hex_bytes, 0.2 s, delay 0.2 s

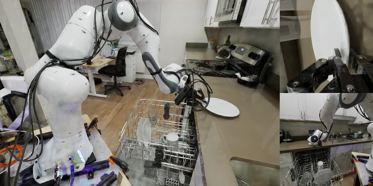R 396 426 719, 85 47 -23, -45 88 13, 16. Camera 451, 0 44 90, 100 0 0

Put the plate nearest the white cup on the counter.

80483D6D77EA8057FACF0
